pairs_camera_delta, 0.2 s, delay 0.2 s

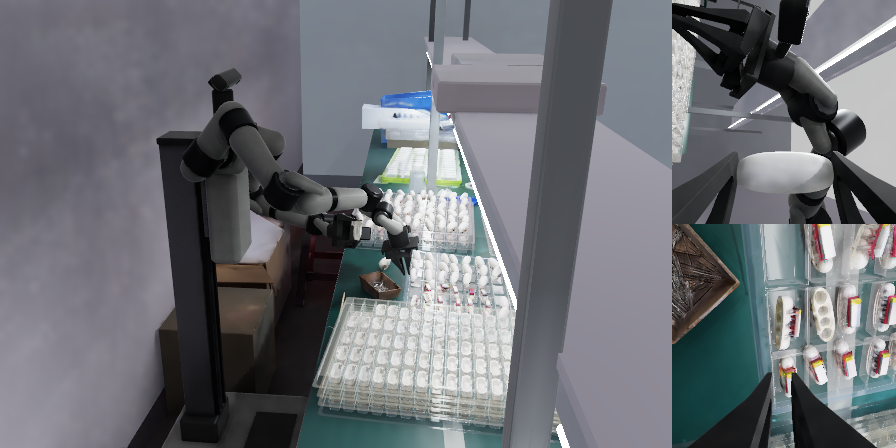R 201 135 1804, 24 89 39, 95 -14 -27, 11. L 65 20 1889, 54 -2 -84, 7 -100 7, 58. Camera 859, 0 -94 -34

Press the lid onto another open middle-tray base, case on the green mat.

R: position x=+19 y=+24 z=+10 rotation rx=-5.4 ry=+0.5 rz=-1.3 grip=-11 | L: position x=-7 y=-18 z=+20 rotation rx=+1.5 ry=+1.8 rz=-3.4 grip=-5
